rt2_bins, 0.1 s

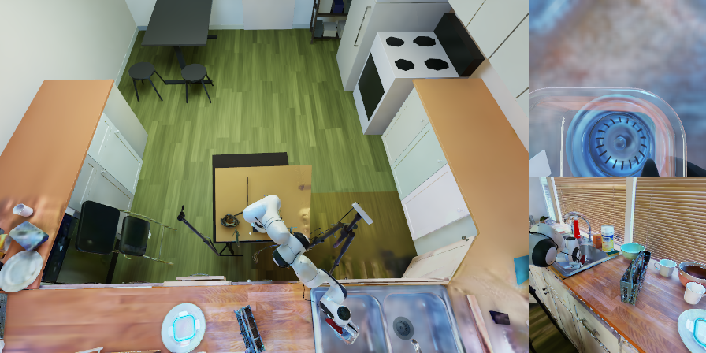R 666 445 -127, 17 16 -97, -71 -66 -23, 9. Camera 576 -22 1701, -48 3 -88, 7 100 0

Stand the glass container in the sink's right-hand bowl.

0 128 128 128 128 128 128 255
